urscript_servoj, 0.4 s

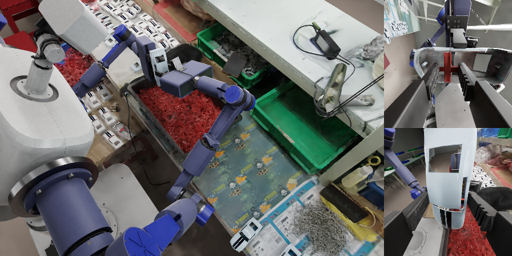R joints -21 101 79 -97 70 102 -43, 411 53 370, -20 92 -33, 97 15 -18, 49. L joints 21 108 -95 -86 -92 92 -30, 409 85 345, -13 -93 33, 11 32 94, 24. Camera 111 -485 1023, 31 40 -86, 80 -61 1
servoj([-0.3599, 1.7670, 1.3823, -1.6911, 1.2169, 1.7832, -0.7468]) # right
rq_move(103) # right
servoj([0.3624, 1.8883, -1.6624, -1.4980, -1.6098, 1.6119, -0.5231]) # left
rq_move(180) # left

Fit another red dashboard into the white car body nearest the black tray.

rq_move(138) # right
servoj([0.3528, 1.8967, -1.6574, -1.4855, -1.6127, 1.6146, -0.5135]) # left
rq_move(215) # left
